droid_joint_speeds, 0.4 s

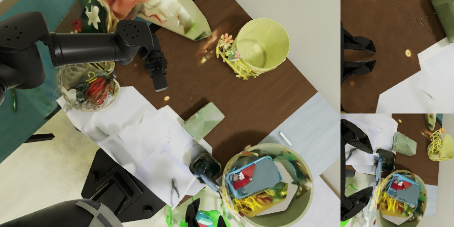R joints 37 -9 -2 -160 -5 82 8, 266 -210 197, 56 14 -82, 20 -98 -3, 92. L joints -48 45 -74 -64 -21 -6 -60, 447 316 35, -4 -8 -100, -90 44 0, 18. Camera 341 99 840, 4 5 -100, 77 -64 0

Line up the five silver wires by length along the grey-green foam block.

[0.00, 0.00, 0.00, 0.00, 0.00, 0.00, 0.00, 0.00, 0.04, 0.04, 0.09, -0.23, 0.11, 0.35, -0.08, 0.79]
